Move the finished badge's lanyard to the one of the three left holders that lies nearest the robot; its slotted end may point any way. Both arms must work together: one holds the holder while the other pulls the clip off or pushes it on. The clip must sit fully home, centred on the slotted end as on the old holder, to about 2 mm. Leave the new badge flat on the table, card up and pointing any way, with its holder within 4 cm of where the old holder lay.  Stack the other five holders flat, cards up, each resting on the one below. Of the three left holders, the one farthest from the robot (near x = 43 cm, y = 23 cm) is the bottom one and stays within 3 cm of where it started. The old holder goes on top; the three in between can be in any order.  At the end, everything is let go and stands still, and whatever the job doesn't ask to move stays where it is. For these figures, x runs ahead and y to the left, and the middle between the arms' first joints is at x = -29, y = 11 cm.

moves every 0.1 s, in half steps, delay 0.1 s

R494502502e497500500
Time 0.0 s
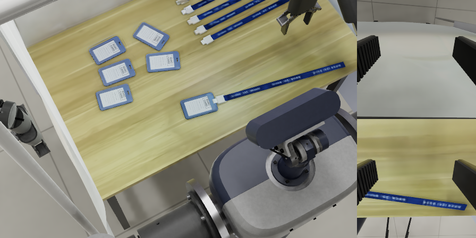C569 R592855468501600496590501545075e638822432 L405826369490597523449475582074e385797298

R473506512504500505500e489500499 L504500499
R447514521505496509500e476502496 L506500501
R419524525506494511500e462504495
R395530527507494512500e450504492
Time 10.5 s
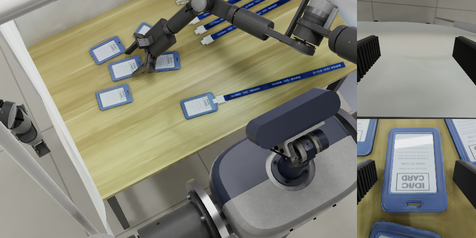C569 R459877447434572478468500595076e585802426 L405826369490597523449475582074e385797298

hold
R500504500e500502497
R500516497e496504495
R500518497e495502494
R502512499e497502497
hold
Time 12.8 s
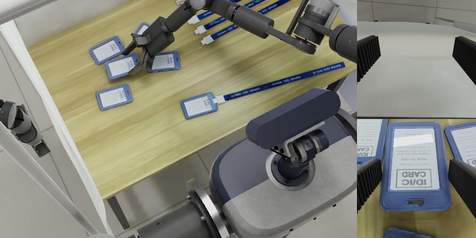C569 R458868445433571477468501595067e586802428 L405826369490597523449475582074e385797298

R500464503
R500488503
hold
hold
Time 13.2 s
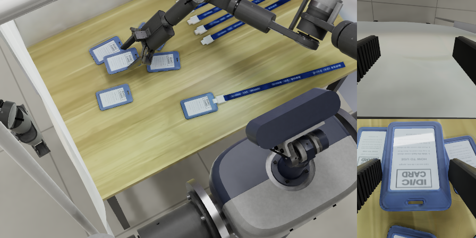C569 R457863445433571477468500595067e588800429 L405826369490597523449475582074e385797298

hold
R498502501e499502498
R494510505500508497490e495504494
R488518510501516494490e490506488
R483526514501522492490e483510480
R476528515501528492490e478510474
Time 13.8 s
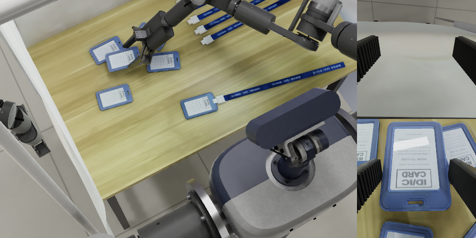C569 R457868450435575486479501598067e586802428 L405826369490597523449475582074e385797298

R470524517501532494490e476512471
R470522520502534496490e476514468
R467516522502536499490e475514466
R467508522503536503490e474512465
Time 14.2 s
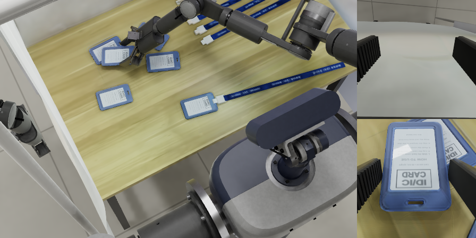C569 R451873456436577504506500600067e582804422 L405826369490597523449475582074e385797298

R467500520502534506490e476512465
R468496518502532506490e478510467
R472490516501528507490e477506469
R475488510502522509490e484506474
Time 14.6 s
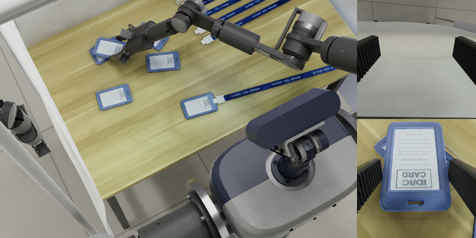C569 R445872462436574522531499595067e577806416 L405826369490597523449475582074e385797298

R482490507501516507490e489506480
R488494502501508504490e493502488
R496498501e496500495
hold
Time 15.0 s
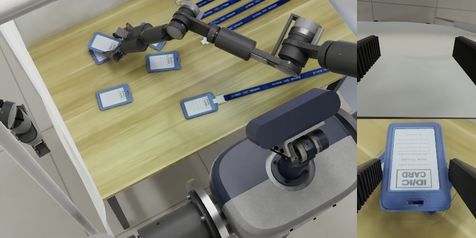C569 R443870463435571527538499592067e575807413 L405826369490597523449475582074e385797298

hold
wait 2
R500514500
R500524500
R500530497
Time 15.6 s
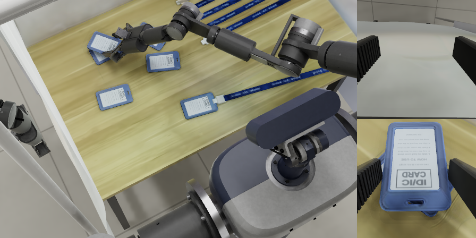C569 R442872463435571528538499592067e575807412 L405826369490597523449475582074e385797298

R500526497
R502518499
R500512500e499490508
R500506500500500500514e499490508
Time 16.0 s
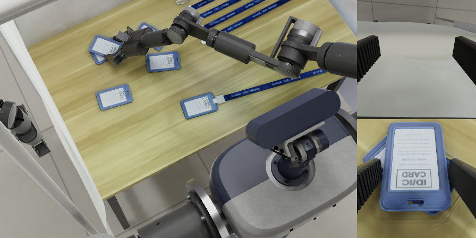C569 R442877462435571527538500592067e575807412 L405826369490597523449475582074e385797298

R503500503502500499508
R501498502500500500507
hold
hold
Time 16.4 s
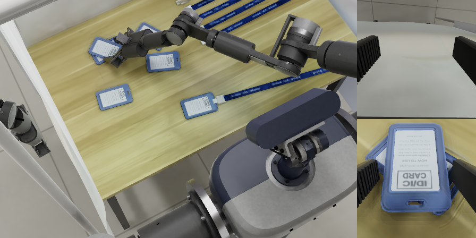C569 R442877462435571527538500592072e575806412 L405826369490597523449475582074e385797298

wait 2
R500490500
R500480500
R498456501
R500436503
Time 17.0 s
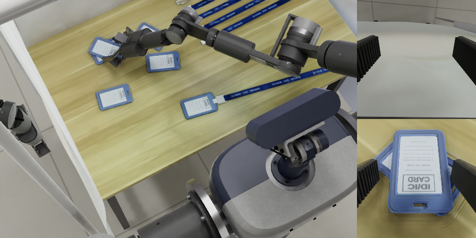C569 R442872461435571526538501593072e575806413 L405826369490597523449475582074e385797298

R498454504
R498484504
hold
hold
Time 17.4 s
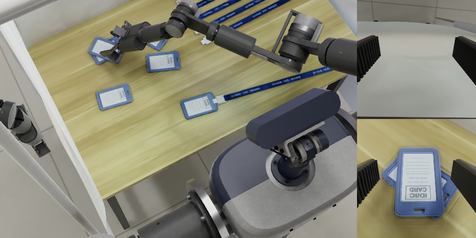C569 R441866461434571527538500593072e576806415 L405826369490597523449475582074e385797298

R505502496499498498500e503502500
R517508489496494498500e512516498
R533514483492488496500e523534497
R552522478491482495500e536548493
R566520476490478498500e549560490
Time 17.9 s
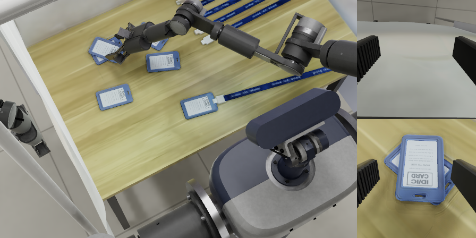C569 R448868457435574518528502596072e581811414 L405826369490597523449475582074e385797298

R584520480492476499500e559568487
R598516484494474502500e566570482
R608512489498472504500e570568478
R613510492501472504500e569562477
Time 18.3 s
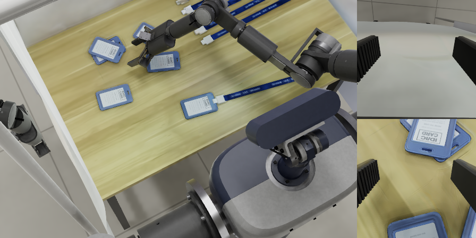C569 R466870453432574501507505600072e592824411 L405826369490597523449475582074e385797298

R610506495505474506500e563554476
R598504497507478505500e558546476
R580506499505484503500e544534481
R550504500504492502500e529520489
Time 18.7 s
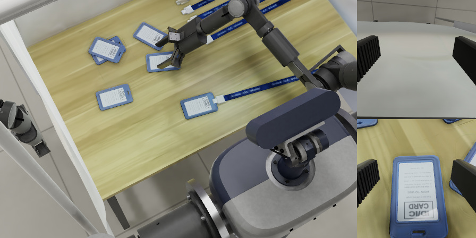C569 R486870451430571491489501599072e602832407 L405826369490597523449475582074e385797298

R521504501e513510494
hold
hold
hold
